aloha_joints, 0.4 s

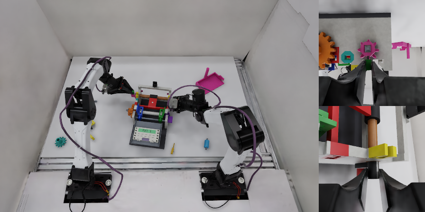R joints 18 100 42 29 -35 -66, 401 -99 85, 51 77 -39, 71 -11 70, 18. L joints -6 137 123 -77 36 -86, 442 133 106, -8 -58 -81, 99 -15 1, 11. Camera -170 -14 946, 53 -1 -85, -1 -100 0
[-0.108, 2.391, 2.140, -1.352, 0.633, -1.500, 0.12, 0.306, 1.737, 0.739, 0.504, -0.609, -1.159, 0.19]

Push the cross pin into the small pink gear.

[-0.111, 2.403, 2.130, -1.343, 0.612, -1.504, 0.00, 0.306, 1.737, 0.739, 0.504, -0.609, -1.160, 0.00]
